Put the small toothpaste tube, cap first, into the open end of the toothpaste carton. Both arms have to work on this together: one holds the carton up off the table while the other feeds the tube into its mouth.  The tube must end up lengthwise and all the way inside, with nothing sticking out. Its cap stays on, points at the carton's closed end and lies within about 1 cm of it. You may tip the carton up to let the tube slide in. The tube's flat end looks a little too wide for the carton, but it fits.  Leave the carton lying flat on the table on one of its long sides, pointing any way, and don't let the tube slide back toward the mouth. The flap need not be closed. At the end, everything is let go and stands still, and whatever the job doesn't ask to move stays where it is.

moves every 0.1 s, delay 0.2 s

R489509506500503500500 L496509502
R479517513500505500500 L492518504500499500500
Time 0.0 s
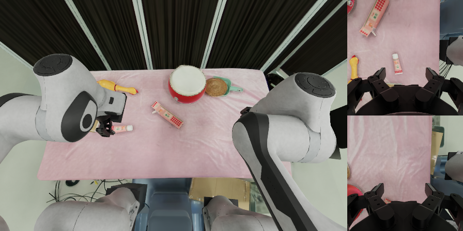C569 R565644287500600497492497400085e556557171 L441643299501600499491499400085e431557182

R481516512500504500500 L492517505
R483515512500504500500 L492515506500499500500
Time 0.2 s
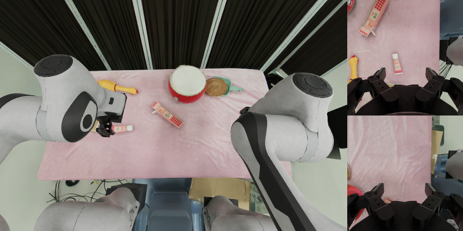C569 R563645288500600497489497401085e556557173 L440644299501600499492499400085e431557183

R482514512501506500500 L491515505501498500500
R473521517501506500500 L488522506
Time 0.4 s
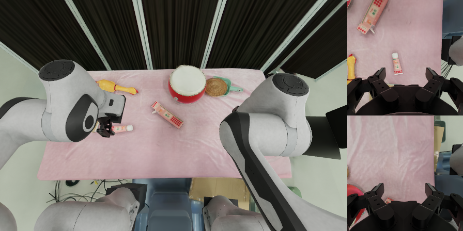C569 R559649291500600497486497401085e556555177 L439648300501600498492499400085e432556185

R483515511500503500500 L493516504
R486512510500504500500 L494513505500499501500
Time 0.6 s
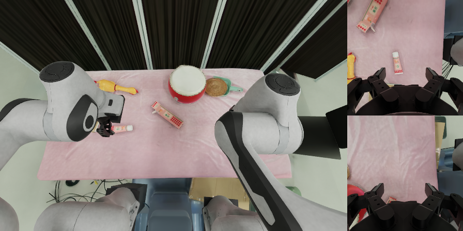C569 R555652294500600498482498402085e556554180 L437651301501600499494499400085e432555186

R481513512500506500500 L492515505
R471522517500506500500 L488523506500498501500
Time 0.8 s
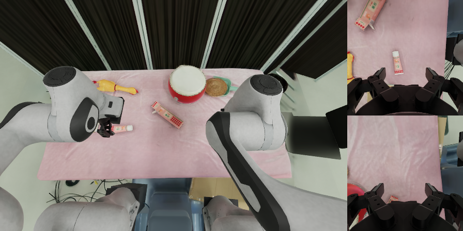C569 R551656296500600498479498402085e556552185 L435655302501600499494499400085e432554189

R482516512500504500500 L493516505
R487512511501504500500 L493512505500499500494
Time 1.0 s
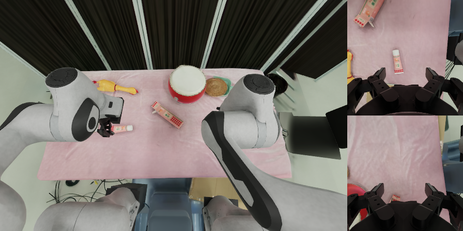C569 R546659298500600498475498403085e555551188 L434658303500600499496499400085e432553191

R482513512501506500500 L492515505500499500494
R472522516500506500500 L488523506
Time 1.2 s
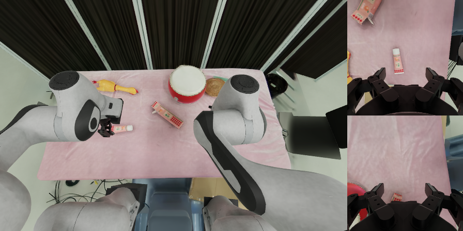C569 R543662301500600498472498404085e555550194 L432661304500600499497499400084e433552194

R482515511500503500500 L492516505
R486511512500504500495 L493513504501499500500
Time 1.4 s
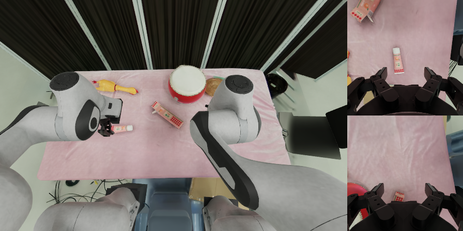C569 R539665303500600499468499405085e554550198 L430665304501600499498499400079e433552197

R482513512500506500495 L492515505
R473523517500506500500 L488524506500498500500
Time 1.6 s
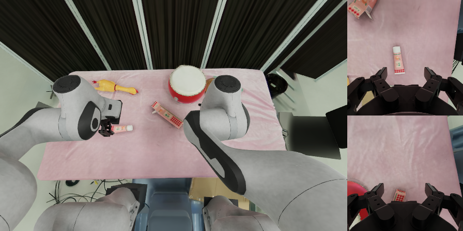C569 R535669305500600499465499406084e553549204 L429668305501600499498499400079e432551200

R484516512500503500500 L493516505
R487512511501504499500 L493512505
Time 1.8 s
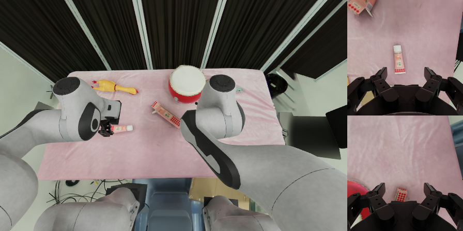C569 R530672308500600498461498408080e553549208 L427672306501600499499499400079e432550203

R482512512501506499500 L492514505501499501500
R472522516500506500500 L488523505
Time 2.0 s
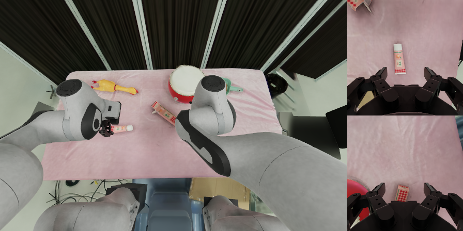C569 R527675310500600499459499409080e552550214 L426675307501600499500499400079e432550208

R484516512500503500500 L492517504
R487512512500504500500 L493513504500499500500
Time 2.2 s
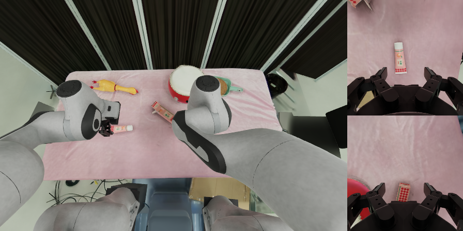C569 R522678312500600499455499411080e552550218 L424678308500600499501499400079e432549210

R482513512501506499500 L491514505
R472522516500506500500 L488523506500498500500
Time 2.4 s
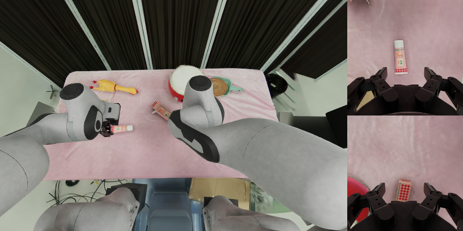C569 R519682315500600499452499412080e551552225 L423682308500600499501499400079e432549215

R483516512500503500500 L493516505
R487512512500503500500 L495512505501499500494
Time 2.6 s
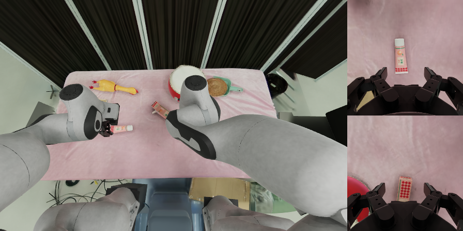C569 R514685317500600499448499414080e551553229 L420685309500600499502499400079e431549218

R485511511501505499500 L494512505501499500494
R479517512500505499500 L492518505
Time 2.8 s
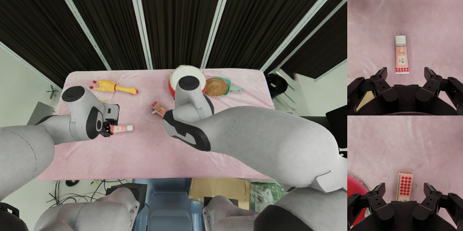C569 R511688320499600499446499416080e550555235 L419688310500600499503499400078e431549223

R484516511500504500500 L493516504500499500500
R493507509 L496507504
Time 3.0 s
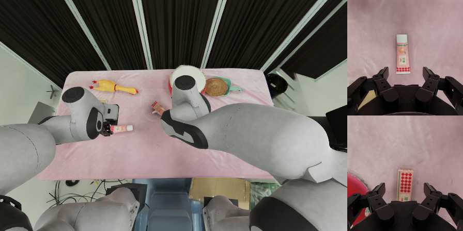C569 R507691321500600499443499418080e550556239 L418691311500600500504500400073e431550226

R494505506501502499500 L496505502
R493506505 L496507502
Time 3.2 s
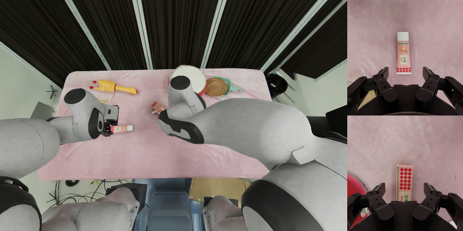C569 R504693324500600499441499419080e549558243 L417694311500600500505500400073e430550230

R492507505500501500500 L496508503
R495506505500502500500 L497506503500499500500
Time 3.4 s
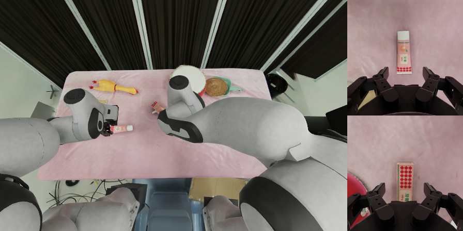C569 R503694324500600500440500420080e548559244 L416694311500600500505500400073e430550231

R496505505 L498504502
R494505504 L497505501
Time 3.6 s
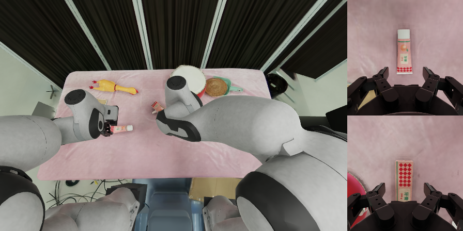C569 R502696325500600499439500420080e548560246 L415696312500600500505500400073e430551233

R494505504500501500500 L497506502
R497504504 L497505502
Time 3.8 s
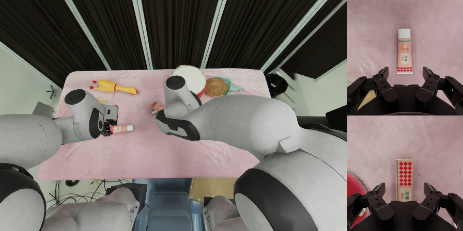C569 R501696326500600500439500421080e547561247 L415697312500600500506500400073e430551234

R499502503 L499502502
R499501502
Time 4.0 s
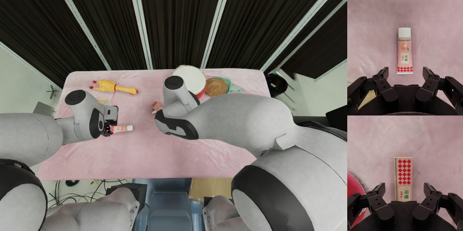C569 R499697326500600499438500421080e547561248 L415698312500600500506500400073e430551235

hold
hold
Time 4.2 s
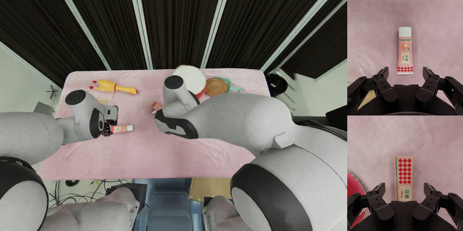C569 R499697327500600499438500422080e547562249 L414698312500600500506500400073e430551236

hold
hold
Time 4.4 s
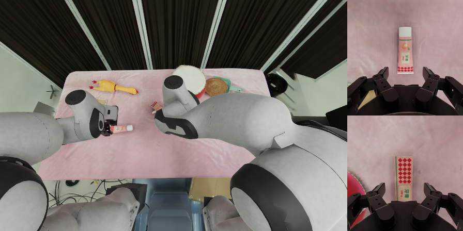C569 R499697327500600500438500422080e547562249 L414698312500600500506500400073e430551236

hold
hold
hold
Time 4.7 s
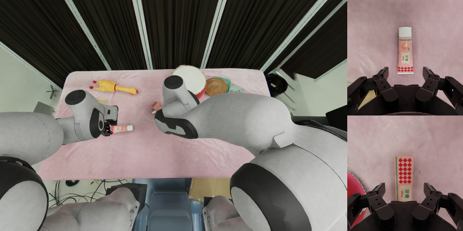C569 R499697327500600500438500422080e547562249 L414698313500600500506500400073e430551236

R502510499500500500492 L500511500500499500495
R503518499500500500492 L500520500500499500495
R503516499501500500495 L500517500
R501512500 L501512501
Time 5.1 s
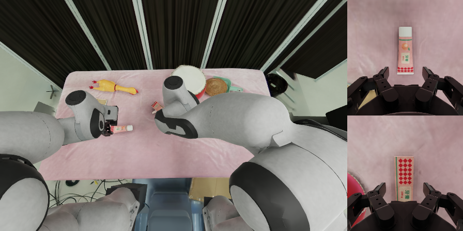C569 R500700327500600499438500422074e547563250 L414700312500600500506500400070e430552238

R500508499 L501509501
R501512499 L501513500
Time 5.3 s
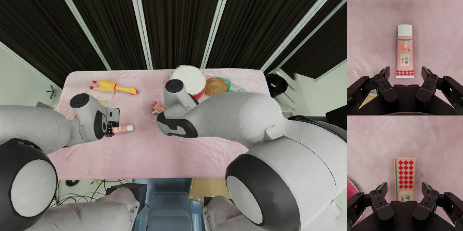C569 R500703327500600500438500422072e546564252 L414704312500600500507500400068e430553242

R501511500 L500512501
R501507501 L500507501
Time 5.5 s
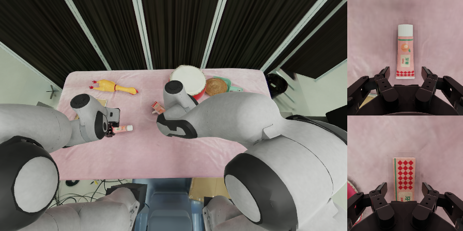C569 R500705326501600500438500422072e546565253 L414706312500600500507500400068e430554244

R499505500 L500505500
R500507500 L500507500
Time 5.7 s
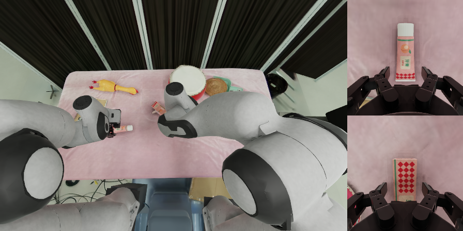C569 R500707327500600500438500422072e546566254 L414708313500600500507500400068e430555247

R500508500 L500508500
R500507501 L500507501
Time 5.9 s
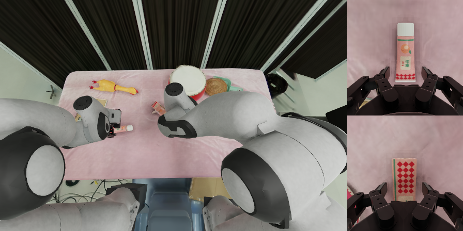C569 R500708326501600500438500422072e545566255 L414709312500600500507500400068e430555248

R499504501 L500505501
R500502501 L500502501
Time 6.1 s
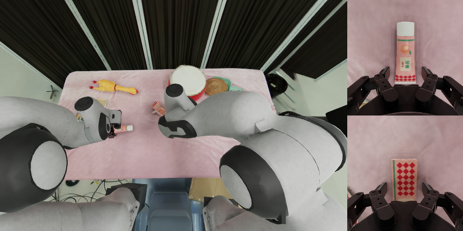C569 R500710326500600500438500422072e545567256 L415711312500600500507500400068e430556250

hold
R500500500500500500460 L500500500500500500460
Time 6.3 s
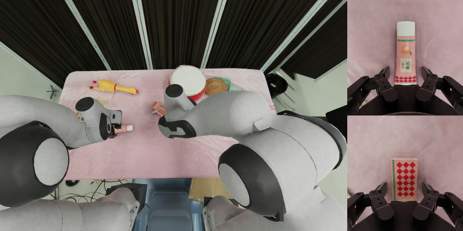C569 R500711327500600500438500422072e545568257 L415712313500600500507500400068e430557251

R500500500500500500460 L500500500500500500460
R500500500500500500460 L500500500500500500460
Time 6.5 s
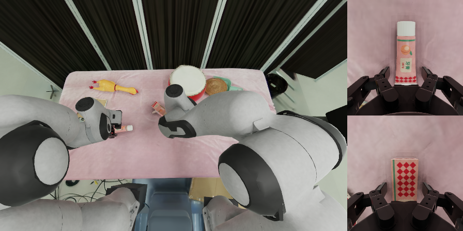C569 R500711327501600500438500422071e545568257 L415712313500600500507500400066e430557251

R500500500500500500460 L500500500500500500460
R500500500500500500460 L500500500500500500460
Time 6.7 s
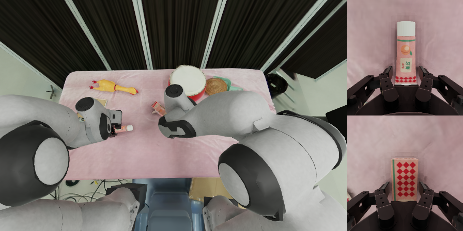C569 R500711327501600500438500422055e545568257 L415712313500600500507500400051e430557251

R500500500500500500460 L500500500500500500462
R500500500500500500460 L500500499500500500464
